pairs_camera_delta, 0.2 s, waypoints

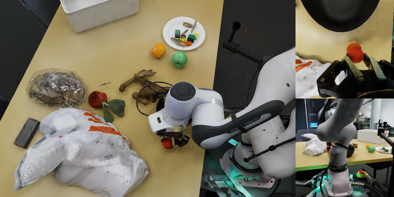R 80 171 1017, -6 56 82, 87 43 -23, 41. Camera 1074, -1 -46 -89

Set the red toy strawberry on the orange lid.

position x=+0 y=-2 z=+1 rotation rx=+0.2 ry=+0.1 rz=+0.0 grip=-39
